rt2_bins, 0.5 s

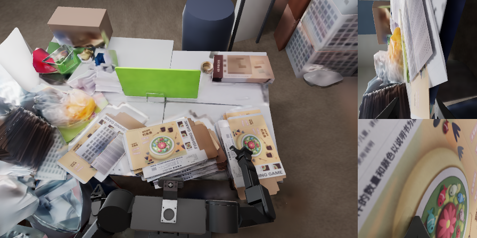R 486 -453 64, 77 -18 -61, 48 -47 74, 0. L 185 463 52, 94 24 -24, -23 -6 -97, 33. Camera -101 -35 1410, 51 2 -86, 5 -100 1

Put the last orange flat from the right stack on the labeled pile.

0 83 119 126 129 127 109 255 128 128 128 128 128 128 169
